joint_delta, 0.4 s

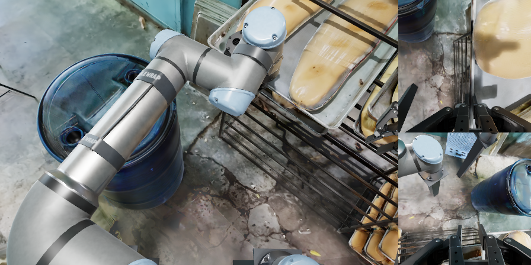R joints -107 -72 -87 -118 112 199, 278 -391 449, 0 39 -92, 61 73 31, 31. L joints -120 -101 -81 -68 86 -81, 499 -184 349, 27 -23 -94, 72 -60 35, 8. Camera 42 -4 1005, 42 0 -91, 2 -100 1

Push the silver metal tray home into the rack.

R500500500500500500501 L495462544494501496492
